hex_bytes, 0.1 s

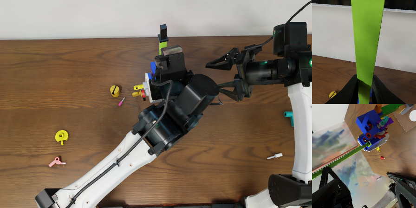R 155 559 305, -81 54 22, 39 78 -49, 69. L 20 525 328, -23 25 94, 97 -1 24, 16. Camera 932, 0 93 38, 100 0 0

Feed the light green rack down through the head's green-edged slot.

80080080080080080039B7F57FD809800800800FFF
